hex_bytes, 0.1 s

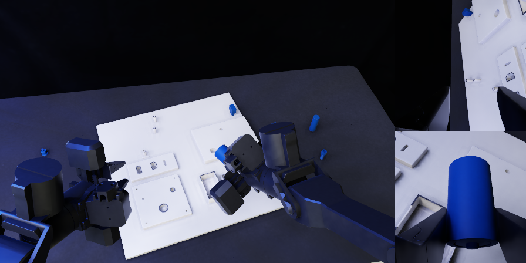R 73 623 445, -43 59 68, 72 -23 65, 30. L -143 549 371, 46 39 80, 7 88 -47, 33. Camera 734, -1 76 65, 100 1 0

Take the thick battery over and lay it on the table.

8F77667F785F8F45B9B528008008008008008009C1
